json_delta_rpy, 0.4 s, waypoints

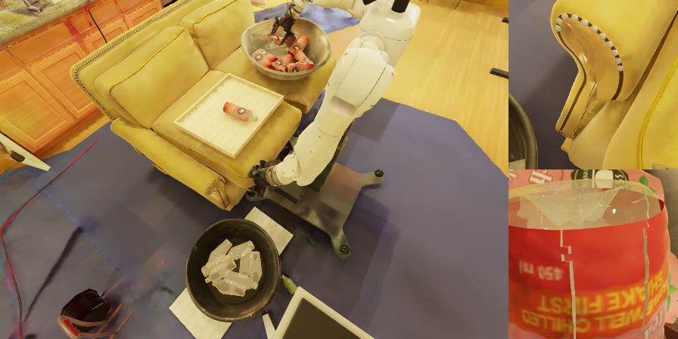R 559 -358 337, 41 32 -86, 91 -25 34, 65. L 215 553 276, 65 4 -76, 40 -87 29, 55. Camera -50 938 1127, 28 -44 -85, -86 -50 -2

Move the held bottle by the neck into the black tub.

{"right": {"position": {"x": -26.5, "y": 37.1, "z": 45.0}, "rotation": {"roll": 15.8, "pitch": -0.9, "yaw": -7.4}, "grip": 0.65}, "left": {"position": {"x": 22.4, "y": -49.7, "z": 23.6}, "rotation": {"roll": -0.5, "pitch": -4.9, "yaw": -11.0}}}
